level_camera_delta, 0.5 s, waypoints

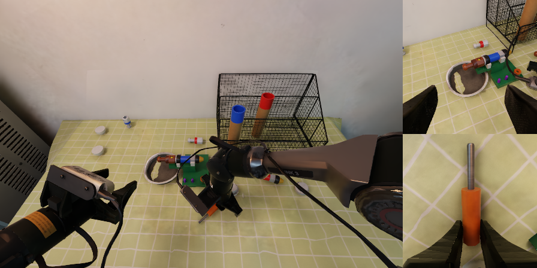R 42 535 206, 0 100 -1, -65 0 76, 18. L -193 340 183, 31 49 81, 92 6 -38, 70. Camera 548, -2 73 69, 100 2 0

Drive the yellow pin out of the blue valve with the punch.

R502461499497523501512 L501500500500500500501
